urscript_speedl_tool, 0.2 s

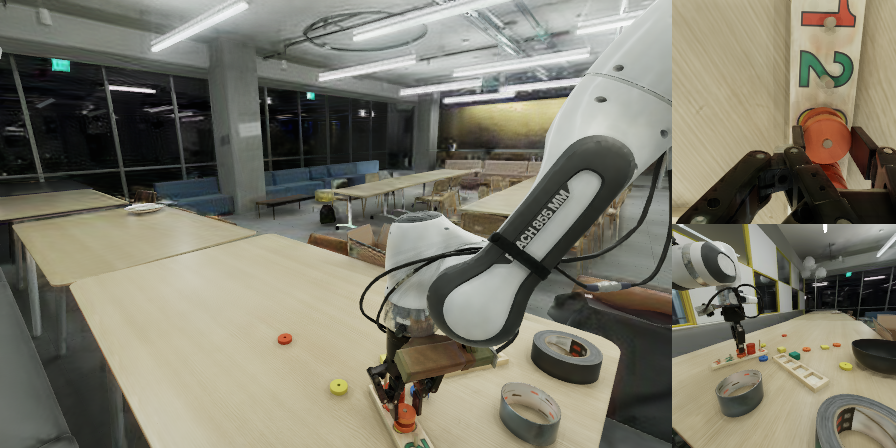R 113 453 466, 0 100 0, -97 0 -26, 36. Camera 500, 0 25 97, 100 2 0

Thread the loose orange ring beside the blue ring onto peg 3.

speedl(in_tool([0.003, -0.004, 0.027, 0.00, 0.00, 0.00]), a=5)
rq_move(255)
